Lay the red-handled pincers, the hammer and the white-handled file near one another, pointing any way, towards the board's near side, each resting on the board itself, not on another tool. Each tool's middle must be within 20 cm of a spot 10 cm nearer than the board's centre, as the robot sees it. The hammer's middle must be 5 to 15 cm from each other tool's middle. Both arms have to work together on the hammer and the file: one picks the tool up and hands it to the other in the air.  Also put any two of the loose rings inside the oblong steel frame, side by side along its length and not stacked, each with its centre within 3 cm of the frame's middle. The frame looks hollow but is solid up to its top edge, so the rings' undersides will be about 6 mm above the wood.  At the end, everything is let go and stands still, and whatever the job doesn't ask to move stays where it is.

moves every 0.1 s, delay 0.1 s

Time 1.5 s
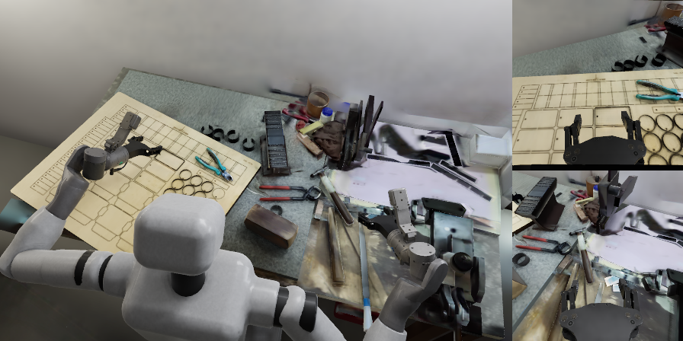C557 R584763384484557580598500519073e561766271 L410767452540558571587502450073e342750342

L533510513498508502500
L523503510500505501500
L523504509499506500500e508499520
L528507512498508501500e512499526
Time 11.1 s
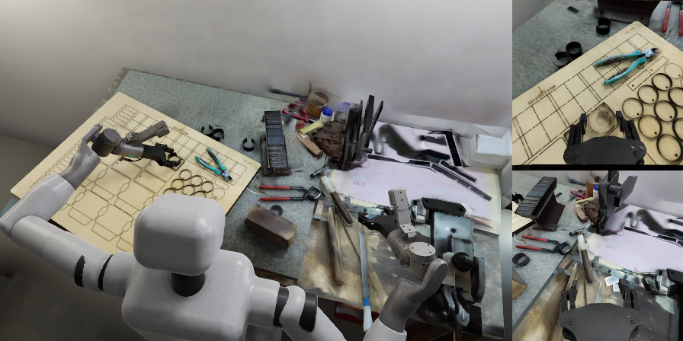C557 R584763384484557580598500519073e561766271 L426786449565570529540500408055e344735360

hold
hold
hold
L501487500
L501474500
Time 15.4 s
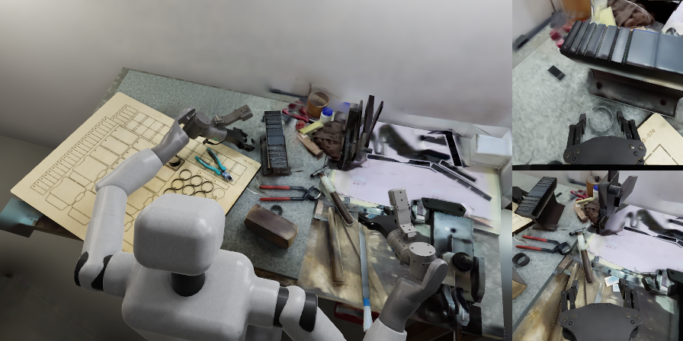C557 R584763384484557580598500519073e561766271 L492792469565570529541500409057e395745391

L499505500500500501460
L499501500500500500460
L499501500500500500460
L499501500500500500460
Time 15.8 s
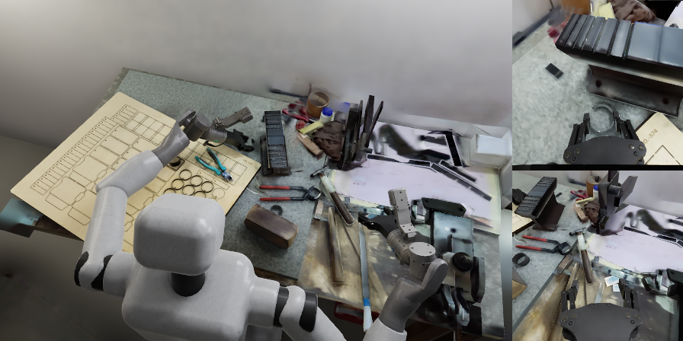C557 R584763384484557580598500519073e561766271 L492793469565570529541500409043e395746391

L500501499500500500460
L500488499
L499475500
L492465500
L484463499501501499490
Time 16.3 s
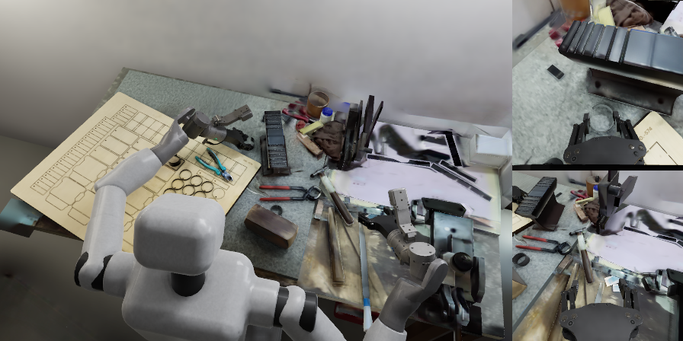C557 R584763384484557580598500519073e561766271 L491788468564571529540500409043e394744391

L472477497500503500490
L466489496500504500490
L462499496501503500490
L463500494501503500490
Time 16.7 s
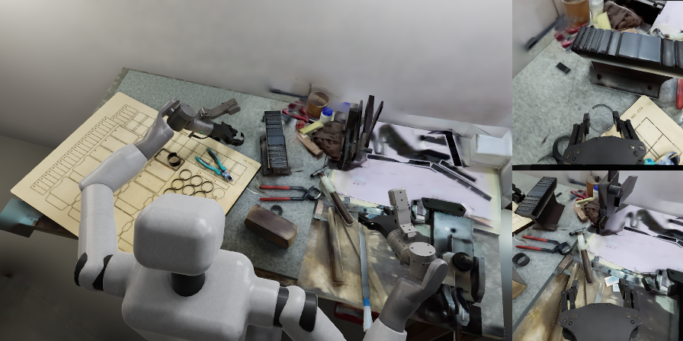C557 R584763384484557580598500519073e561766271 L478781467566570526536500407043e383740390

L463501493500504500490
L463500494500504501490
L463500495500503501490
L464499494501503500490
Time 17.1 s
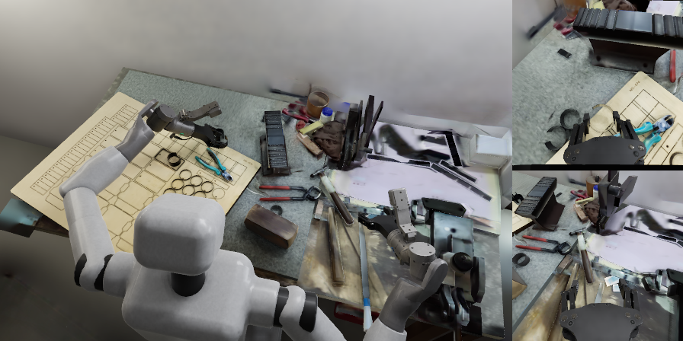C557 R584763384484557580598500519073e561766271 L465781464567571522531500405043e373738386

L463499494501503500490
L462501494500504500490
L463501494500504500490
L462501495500503500490
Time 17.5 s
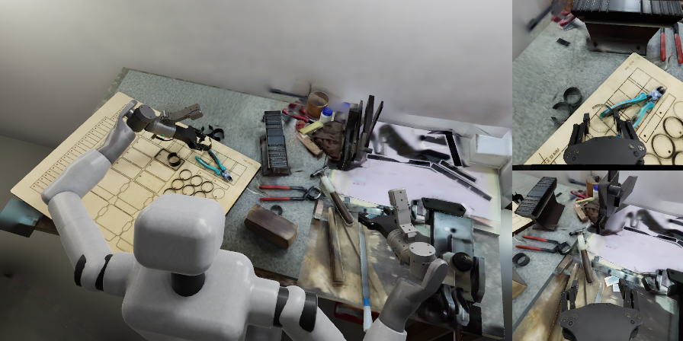C557 R584763384484557580598500519073e561766271 L451781461569570518526500403043e364736381

L462500495500503501490
L462501494500503501490
L463500495500503500490
L462499496500503500490
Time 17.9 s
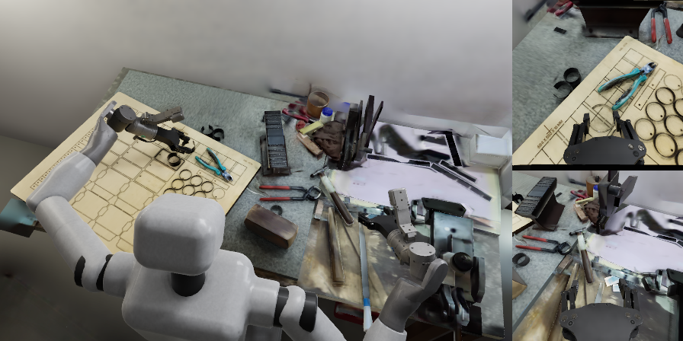C557 R584763384484557580598500519073e561766271 L434781458570570514519500402043e356734375

L465500496500502500490
L470500497501502500490
L476500497
L486501499
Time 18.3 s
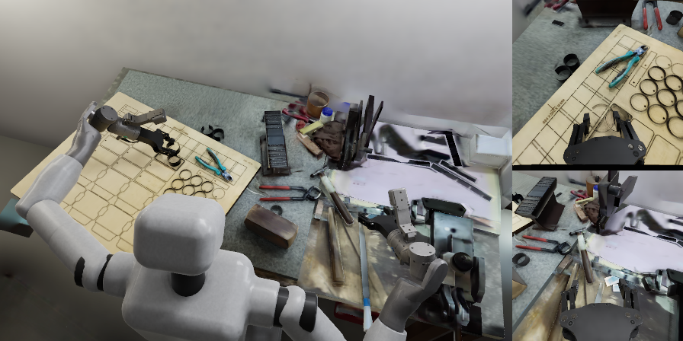C557 R584763384484557580598500519073e561766271 L424781456570570512516501401043e353733372

L489501499499501500490
L489500498
L488500499
L490499499501501500490e496492497
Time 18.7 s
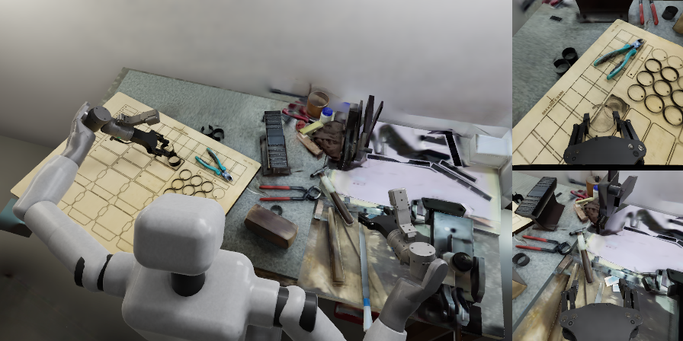C557 R584763384484557580598500519073e561766271 L418781455570570510515500401043e351732371

L491499499e497491498
L491499501
L492499501
L492499499
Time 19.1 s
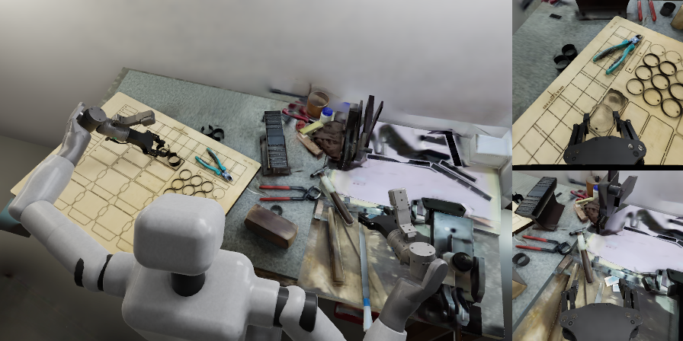C557 R584763384484557580598500519073e561766271 L416782455570570510514500401043e350730370

L494499500
L498499500
hold
hold
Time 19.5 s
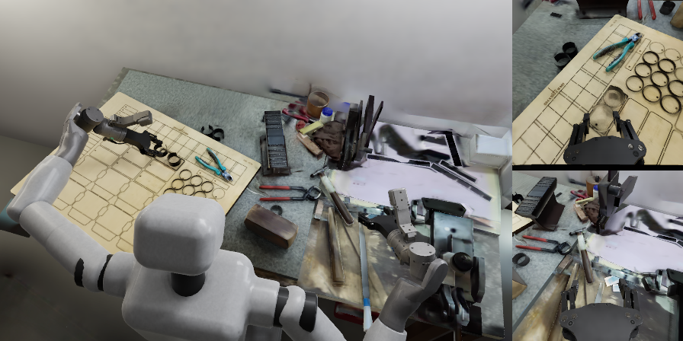C557 R584763384484557580598500519073e561766271 L414781454570570510514500401043e350730370

hold
L501505501500503500490
L503511501500504501490
L503512501499503501490
L502510500
L501509500
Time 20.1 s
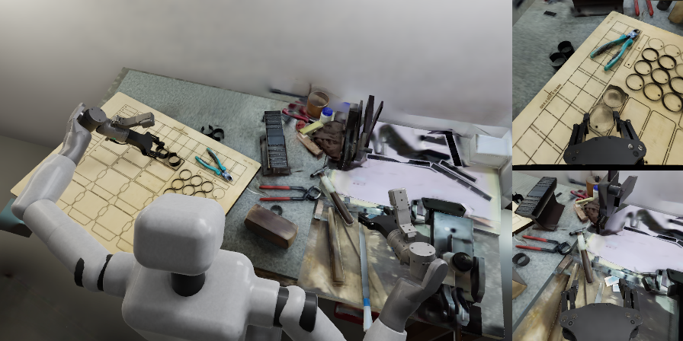C557 R584763384484557580598500519073e561766271 L415785455570571507509500400043e352731371

L501509499
L501505499500500500514e500495501
L501502500500500500514e500494501
L499500501501500501512
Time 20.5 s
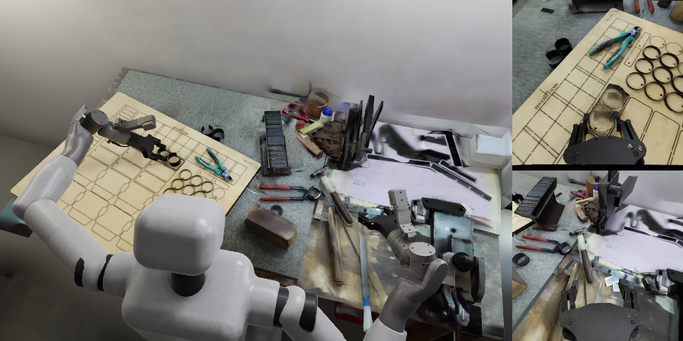C557 R584763384484557580598500519073e561766271 L415787454570571506509499400048e352731372

hold
hold
hold
hold
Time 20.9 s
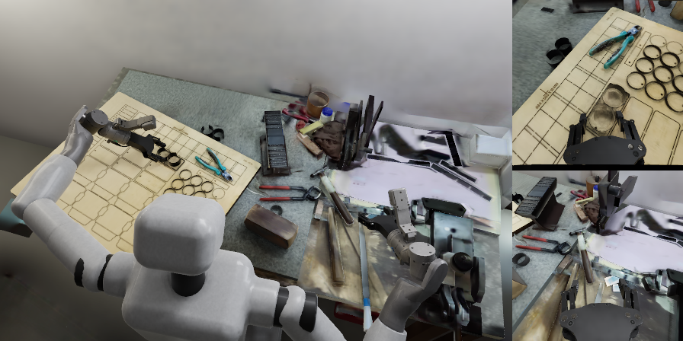C557 R584763384484557580598500519073e561766271 L415787454570571507510500400055e352730372

L500490500
L500480500
L500472501
L501470501
L501471501
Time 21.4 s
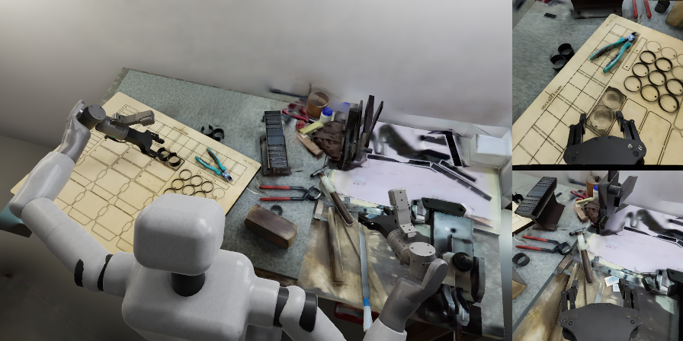C557 R584763384484557580598500519073e561766271 L415779454570571507510500400055e351727371

L501473501
L500483501
L500493501e500493501
Le500494501
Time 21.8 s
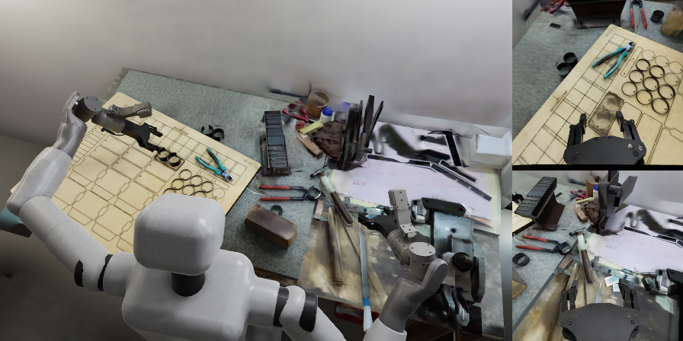C557 R584763384484557580598500519073e561766271 L415772454570571507509500400055e351725371

hold
hold
hold
hold
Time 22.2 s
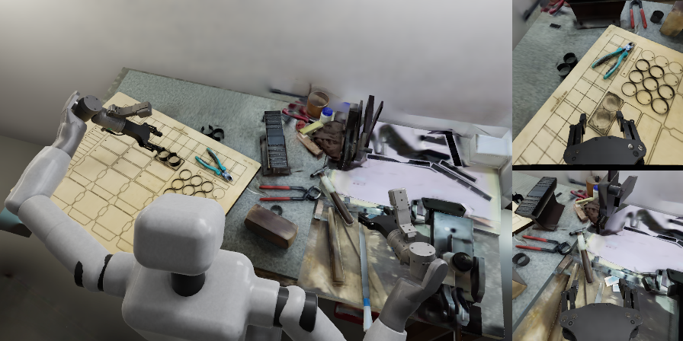C557 R584763384484557580598500519073e561766271 L415772454570571507509500400055e351724371

hold
R499504497e497501497
R497516489499500501500e489501487
R495531477497501503500e478501474
R493544464496503504500e467498462
R493549452495505504500e457491453
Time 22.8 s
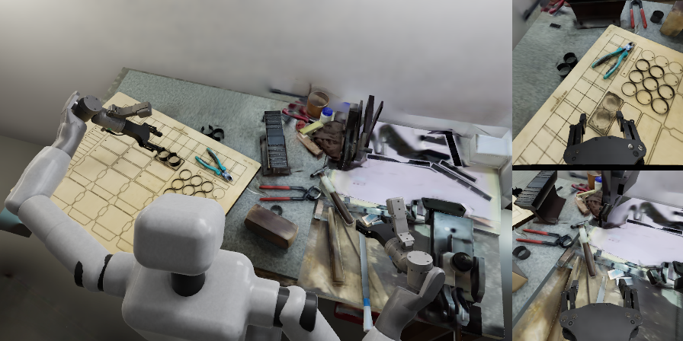C557 R582773376483558579598503518073e552765262 L415772454570571507509500400055e351724371

R493549441494507503500e450481448
R495543433494508502500e446470447
R496535427493510500500e444460451
R499525426492511498500e445453458
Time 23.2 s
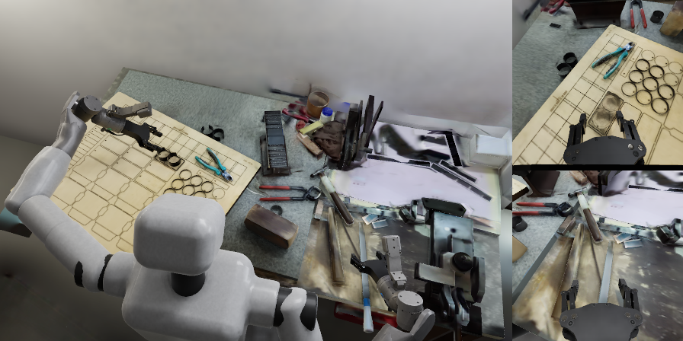C557 R580788355489562578599506509073e536758245 L415772454570571507509500400055e351724371

R500514431492510497500e450450468
R501506441493509496500e458453478
R502501454494507496500e468461486
R501500471496504498500e481475493
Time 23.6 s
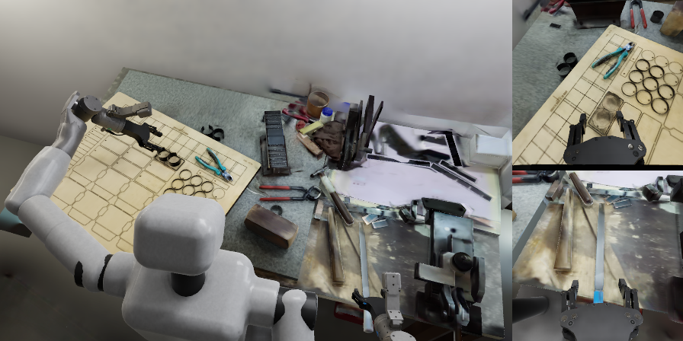C557 R581792331502569573600502496073e518741233 L415772454570571507510500400055e351724371

R500499488498502499500e492489497
R500499497
hold
hold
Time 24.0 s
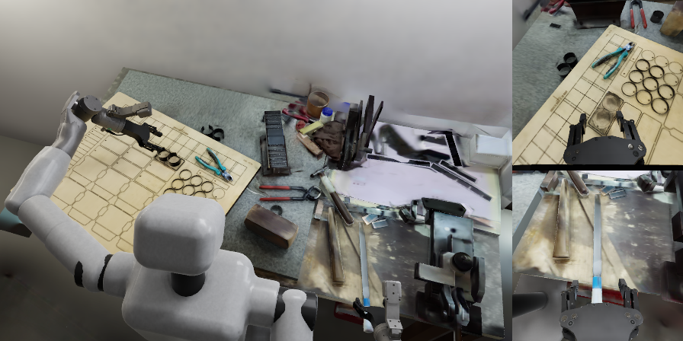C557 R581792326505571571600500493073e513736232 L415772454570571507509500400055e351724371

hold
R499505502500502500483
R497511504500503500483
R496509504500501500488
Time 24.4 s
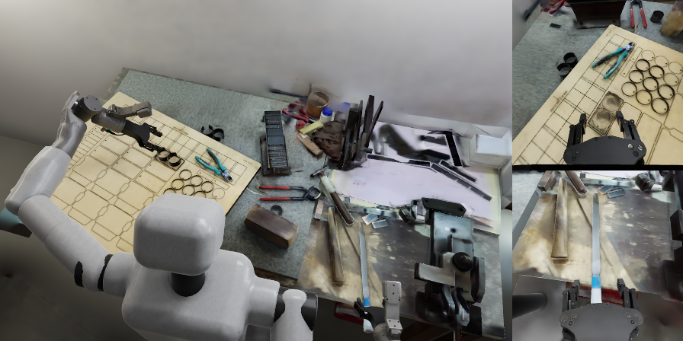C557 R581794326506571570600500491063e513737232 L415772454570571507509500400055e351724371

R497509503500501500490e495516505
R498511503500501500492e494518506
R497511505501501501494
R498511502
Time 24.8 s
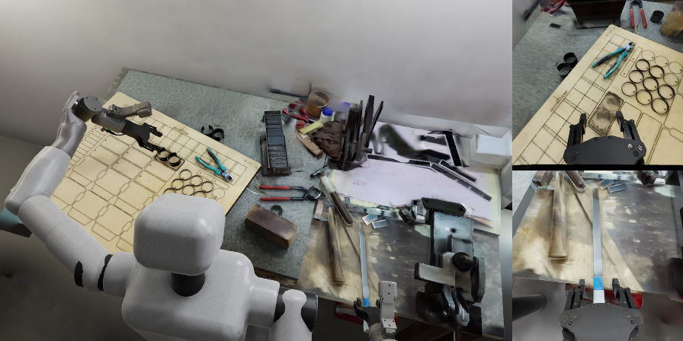C557 R580798327508571570599500490049e511741233 L415772454570571507509500400055e351724371

R500512500
R500512500
R500508501500500500460
R500503501500500500460
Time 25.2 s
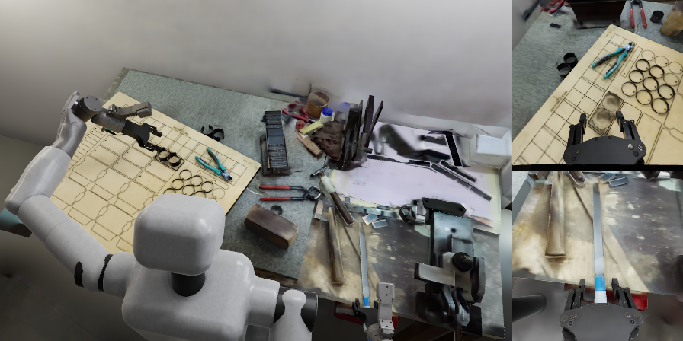C557 R580802327508571570599500489043e510742234 L415772454570571507509500400055e351724371

R500501501500500500463
R500501500500500500482
R500501500500500500481
R500501501500500500481
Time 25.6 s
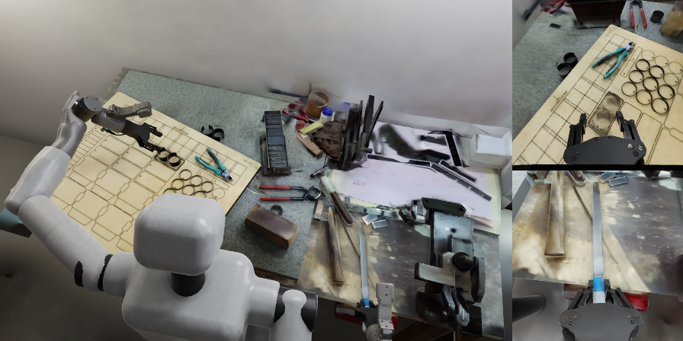C557 R580802327508571570599500489019e510742234 L415772454570571507509500400055e351724371

R500495501
R500489500
R500484500
R500484500
R500485501
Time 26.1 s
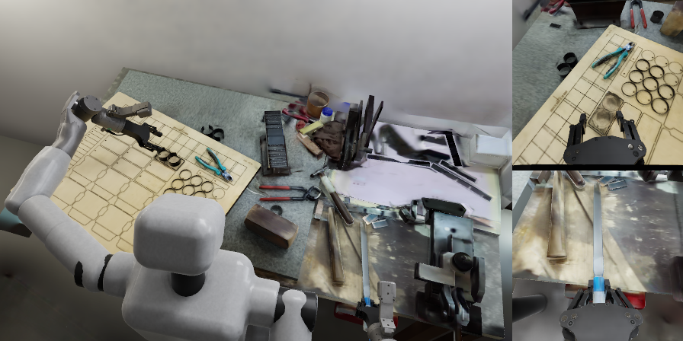C557 R580798327508571570599500489019e510742234 L415772454570571507509500400055e351724371

R500484501
R499483501e498503501
R499484500e498504502
R501489501
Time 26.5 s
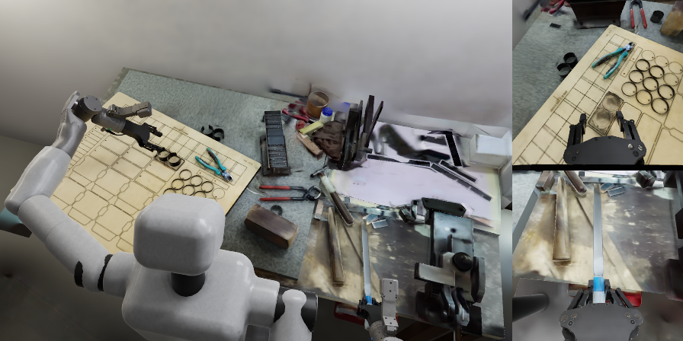C557 R580792327508572569599500489019e510741234 L415772454570571507509500400055e351724371

R501495501
R500498502
R499498502
R499498501
R499498501
R500498501
hold
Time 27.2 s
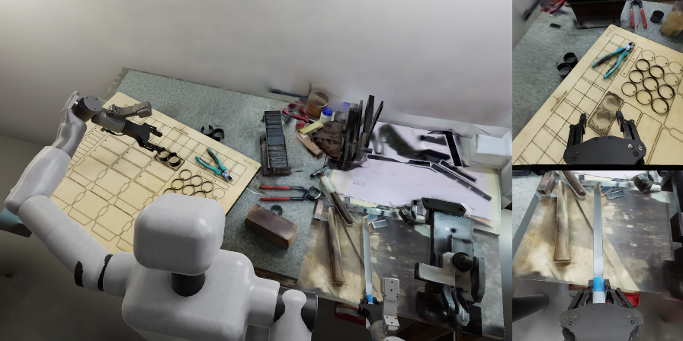C557 R580791327508571570599500489019e510742234 L415772454570571507509500400055e351724371

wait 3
R497500506502498501490e503503501
R490499523505494503490e513511503
R480498545509489506490e526521507
R468493565512484509490e539531513
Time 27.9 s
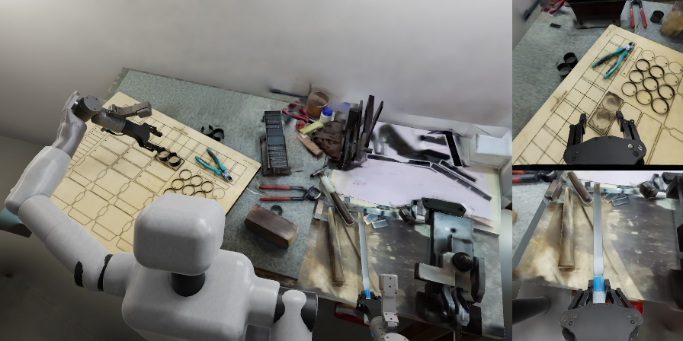C557 R576790336499567575600504497019e516747236 L415772454570571507509500400055e351724371

R456485577514479510490e550536522
R445476583515474509490e559537531
R437468580514470508490e566534541
R432462570512467505490e570527551
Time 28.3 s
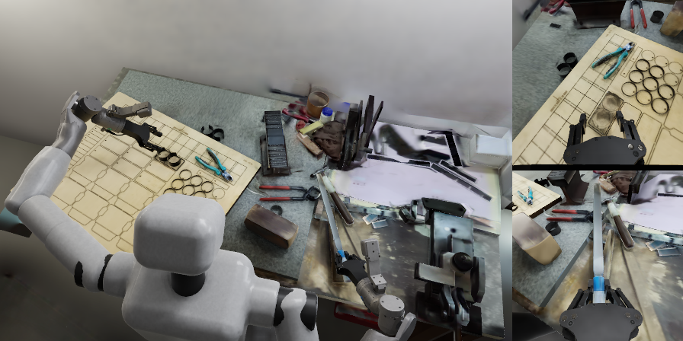C557 R558783363470552580595514527019e534757245 L415772454570571507509500400055e351724371

R432460557509467501490e570516558
R436462543505468497490e568503561
R444467529502470493490e563489561
R456474517500474489490e556477557
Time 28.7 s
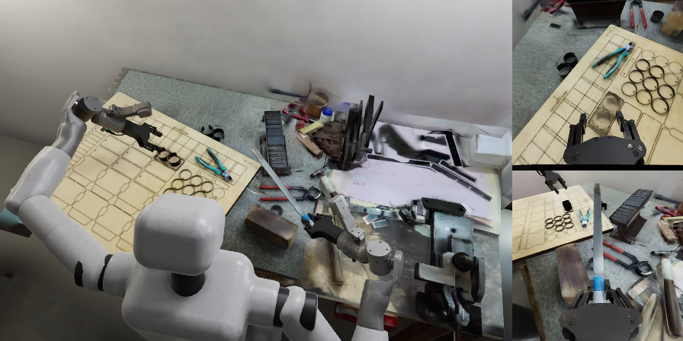C557 R529767385433545559569509571019e563760269 L415772454570571507509500400055e351724371

R469481509498479487490e547468549
R482487504496483486490e538462541
R493491501495488486490e530461532
R501494500496493487490e521465522
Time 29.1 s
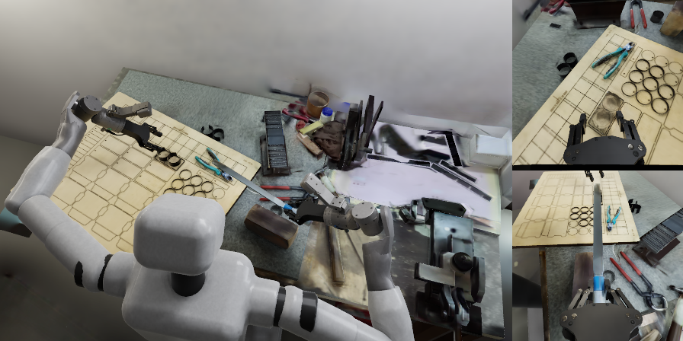C557 R519761386430560539550502587019e579749285 L415772454570571507509500400055e351724371

R504496500497496490490e513473513
R504498500498498495490e507483507
R503500500e503493502
hold
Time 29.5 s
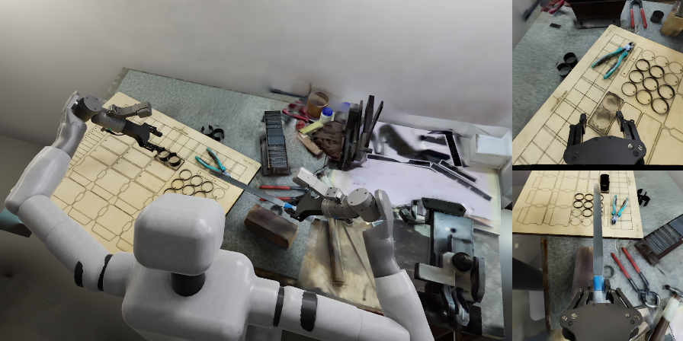C557 R520760386434567535547500589019e584740290 L415772454570571507509500400055e351724371

hold
hold
hold
L517495498500503499500e504499505
L559482491500509497500e515496516
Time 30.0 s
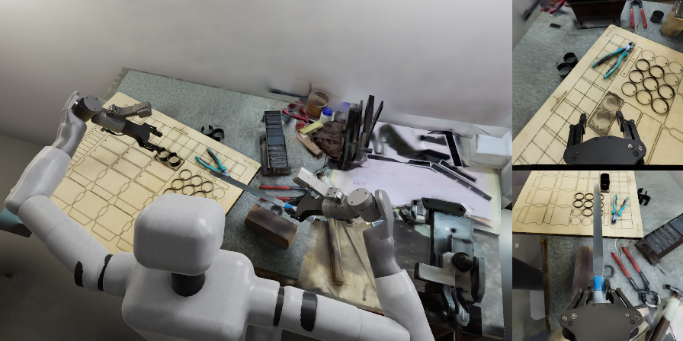C557 R520760386434567534547500588019e584740290 L416772454570571507509500400055e352723373

L611467474501516496500e530491529
L645457446501524497500e543485536
L593472457501517499500e529489523
L589474440501518501500e534486522
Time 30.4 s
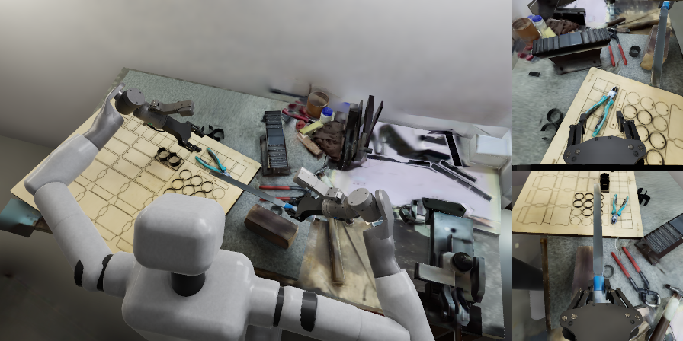C557 R520760386434567534547500588019e584740290 L461758440573567489484501401055e365719383

L601475413501521504500e545479524
L577480426502520503500e536483518
L551491432502516505500e532484512
L545496427502515507500e534483510
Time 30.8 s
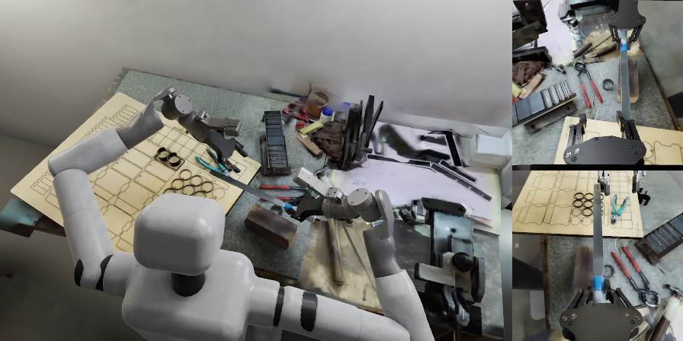C557 R520760386434567534547500588019e584740290 L488751416567570476465501406055e377714390

L537497430502516506500e530485508
L513500472501506503500e512493503
L502501495
L500501499
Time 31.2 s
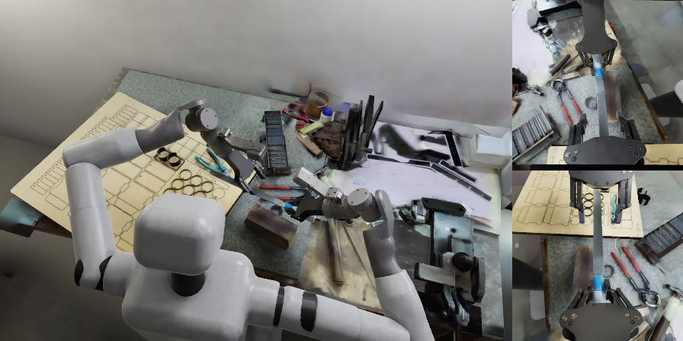C557 R520760386434567534547500588019e584740290 L499750397559574468452500412055e386709392

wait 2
L501509496
L502516495
L501516495
L501513497
